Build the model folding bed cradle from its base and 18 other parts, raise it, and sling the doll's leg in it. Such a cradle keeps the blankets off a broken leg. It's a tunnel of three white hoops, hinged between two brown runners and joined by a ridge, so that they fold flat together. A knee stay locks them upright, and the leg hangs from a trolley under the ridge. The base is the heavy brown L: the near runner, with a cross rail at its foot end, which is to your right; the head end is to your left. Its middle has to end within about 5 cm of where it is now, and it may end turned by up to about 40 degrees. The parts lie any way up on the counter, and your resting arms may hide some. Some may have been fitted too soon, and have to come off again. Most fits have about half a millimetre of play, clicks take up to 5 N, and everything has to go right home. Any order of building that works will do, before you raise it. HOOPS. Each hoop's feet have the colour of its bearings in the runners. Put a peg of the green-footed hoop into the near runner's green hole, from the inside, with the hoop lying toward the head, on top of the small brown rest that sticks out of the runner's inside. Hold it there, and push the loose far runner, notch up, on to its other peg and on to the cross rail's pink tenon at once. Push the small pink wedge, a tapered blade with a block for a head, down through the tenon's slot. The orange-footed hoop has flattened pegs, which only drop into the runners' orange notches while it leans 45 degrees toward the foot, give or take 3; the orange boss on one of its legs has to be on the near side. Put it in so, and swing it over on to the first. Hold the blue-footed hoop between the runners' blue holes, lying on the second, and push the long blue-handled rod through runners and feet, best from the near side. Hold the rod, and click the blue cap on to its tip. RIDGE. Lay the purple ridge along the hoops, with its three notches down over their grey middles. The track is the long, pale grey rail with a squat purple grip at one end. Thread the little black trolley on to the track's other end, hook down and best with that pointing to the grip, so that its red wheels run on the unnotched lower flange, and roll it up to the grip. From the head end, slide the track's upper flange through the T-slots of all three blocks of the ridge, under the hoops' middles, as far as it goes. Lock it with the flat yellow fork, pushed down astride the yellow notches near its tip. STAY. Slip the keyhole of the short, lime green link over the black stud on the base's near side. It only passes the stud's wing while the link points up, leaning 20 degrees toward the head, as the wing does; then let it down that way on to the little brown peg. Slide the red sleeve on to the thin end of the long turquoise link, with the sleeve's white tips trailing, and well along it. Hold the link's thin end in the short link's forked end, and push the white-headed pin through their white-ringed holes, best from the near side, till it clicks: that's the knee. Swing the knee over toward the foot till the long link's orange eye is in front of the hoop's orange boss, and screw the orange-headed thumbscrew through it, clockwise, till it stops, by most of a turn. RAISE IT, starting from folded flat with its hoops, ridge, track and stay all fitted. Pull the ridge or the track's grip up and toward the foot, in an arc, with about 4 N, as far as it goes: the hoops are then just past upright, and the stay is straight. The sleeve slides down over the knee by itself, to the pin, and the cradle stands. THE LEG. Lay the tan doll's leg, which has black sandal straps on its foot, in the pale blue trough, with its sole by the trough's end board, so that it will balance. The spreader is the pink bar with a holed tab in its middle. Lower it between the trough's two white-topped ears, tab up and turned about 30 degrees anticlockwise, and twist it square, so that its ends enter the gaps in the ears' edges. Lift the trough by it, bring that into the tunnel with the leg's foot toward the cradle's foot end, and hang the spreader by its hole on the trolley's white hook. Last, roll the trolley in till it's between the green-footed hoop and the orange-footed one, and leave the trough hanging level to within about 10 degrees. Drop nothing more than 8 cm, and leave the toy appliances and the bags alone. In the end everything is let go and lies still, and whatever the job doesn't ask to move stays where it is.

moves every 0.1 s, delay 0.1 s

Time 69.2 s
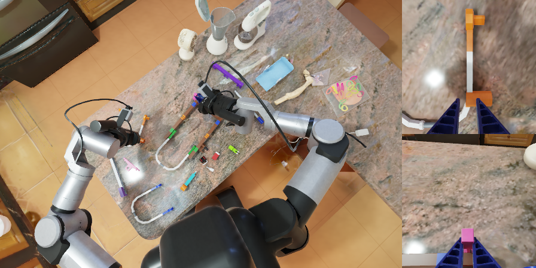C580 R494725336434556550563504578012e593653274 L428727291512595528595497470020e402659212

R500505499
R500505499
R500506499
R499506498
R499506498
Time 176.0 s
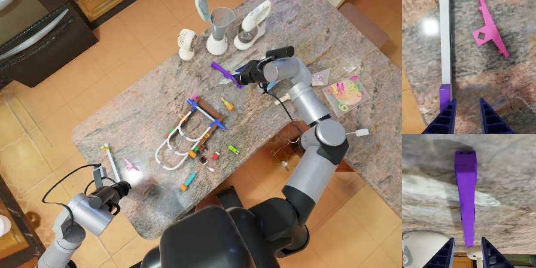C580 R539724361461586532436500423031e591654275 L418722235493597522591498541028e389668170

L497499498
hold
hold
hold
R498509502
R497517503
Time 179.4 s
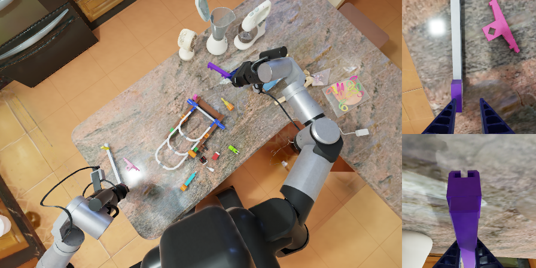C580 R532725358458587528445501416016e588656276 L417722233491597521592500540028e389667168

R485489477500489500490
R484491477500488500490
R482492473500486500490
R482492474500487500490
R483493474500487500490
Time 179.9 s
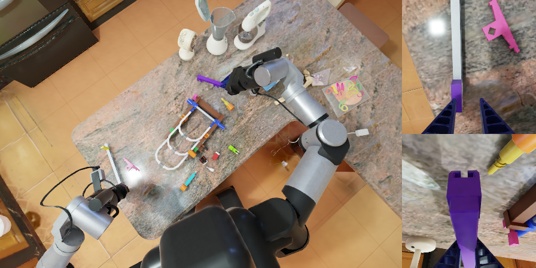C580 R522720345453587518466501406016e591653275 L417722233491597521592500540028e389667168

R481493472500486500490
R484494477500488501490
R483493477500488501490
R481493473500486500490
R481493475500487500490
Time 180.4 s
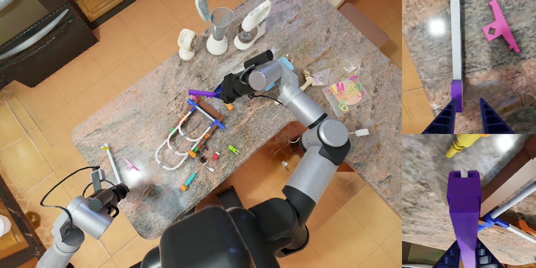C580 R513718332451587506489501401016e591653275 L417722233491597521592500540028e389667168

R482493476500488500490
R480494473500486500490
R482495475500487501490e493507503
R482495475500488501490e492508503
R481496473500486500490
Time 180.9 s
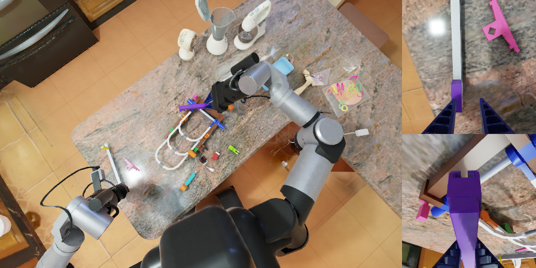C580 R504715319450587495512501401016e588654277 L417722233491597521592500540028e389667168

R483496476500487500490
R483496477500488500490
R481496473500486500490
R483496476500487500490
R484497476500488500490
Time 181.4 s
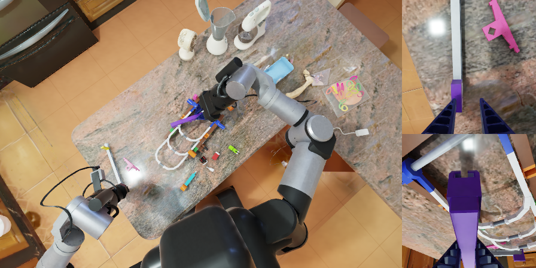C580 R494714306453587483535501406016e582656279 L417722233491597521592500540028e389667168

R481497473500486500490
R483497476500487500490
R483497477500488500490
R482499473500486500490
R483499475500487500490
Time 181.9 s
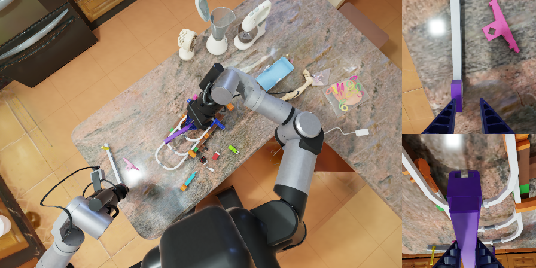C580 R484712292459586472557501418016e572658282 L417722233491597521592500540028e389667168

R483501475500487500490
R483503475500487500490
R485504479500489500490
R488505484500491500490
R490505487500492500490
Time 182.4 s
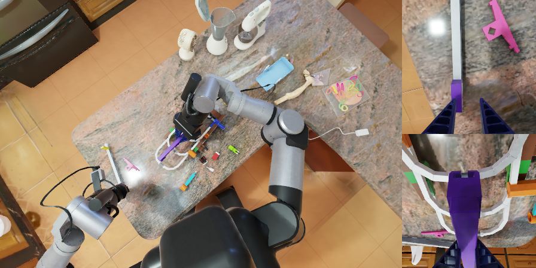C580 R476714280465586464573501432016e563660284 L417722233491597521592500540028e389667168

R493504489500494500490
R495503493500496500490
R498505496
R500507499
R500508500
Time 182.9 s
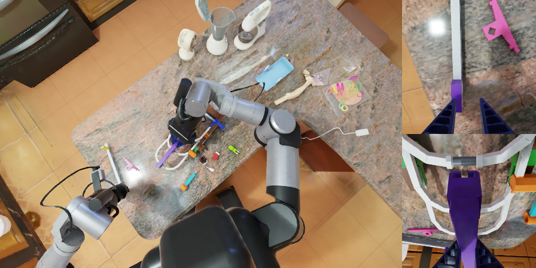C580 R473716276467586462577501437016e558661284 L417722233491597521592500540028e389667168

R500508500
R500507500
R501507500
R501506500
R500504500
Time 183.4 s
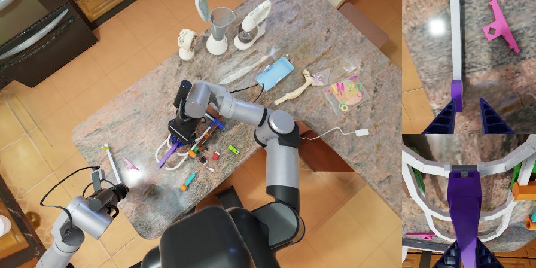C580 R473719276468586462577501437016e558662284 L417722233491597521592500540028e389667168

hold
hold
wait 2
R501503501
R501505500500500499490
R501504500
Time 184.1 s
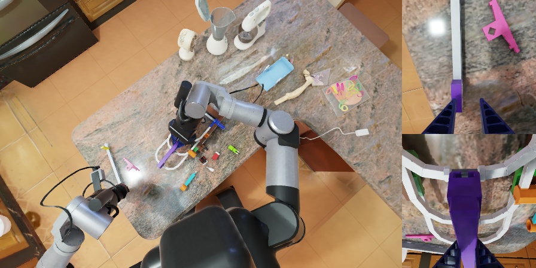C580 R473720276468586461577501437016e558663283 L417722233491597521592500540028e389667168

hold
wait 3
R499500500
hold
hold
hold
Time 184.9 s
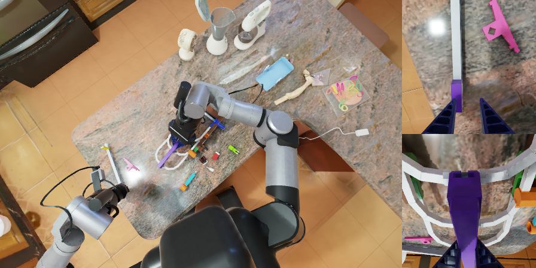C580 R473721276468587461577500437016e558663283 L417722233491597521592500540028e389667168

hold
hold
R499500499
R498500499
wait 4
R500502500
R500503500
R500504500
R500505499
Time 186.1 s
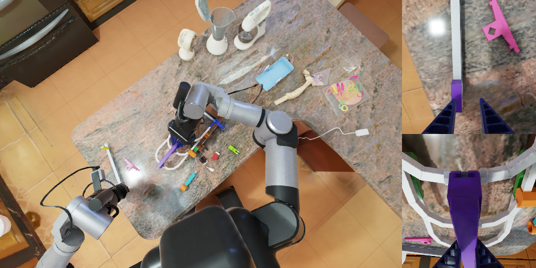C580 R473721276468587462577500437016e557663283 L417722233491597521592500540028e389667168

R500505499
R500504499
R500504500
R500505500
R500500500
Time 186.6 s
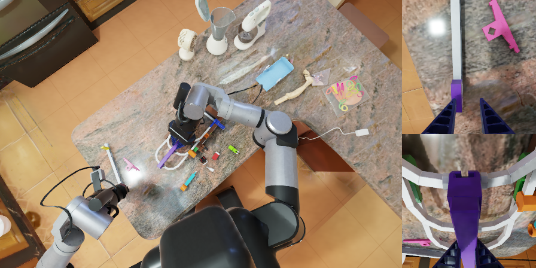C580 R473723276468587461578500437016e557664283 L417722233491597521592500540028e389667168

hold
hold
hold
R500501500
R500502500
R500503500
R500504500
R501505500
R500500500
hold
R501500500
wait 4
R500502500
R500503500
R500503500
R501504501
R501505501
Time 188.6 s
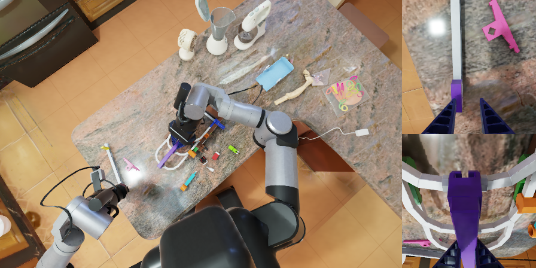C580 R473723276468587461577500437016e558664283 L417722233491597521592500540028e389667168

R500505500
R500504500
R500504500
R500504500499499500490
R500504500
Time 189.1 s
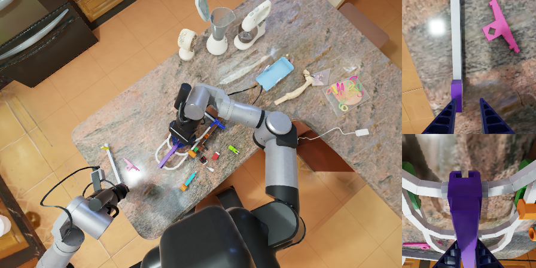C580 R473725276468587461578500437016e558665283 L417722233491597521592500540028e389667168

R501503500
R501502500
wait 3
R500501500500500500514
R500501500500500500514
R500501500500500500512
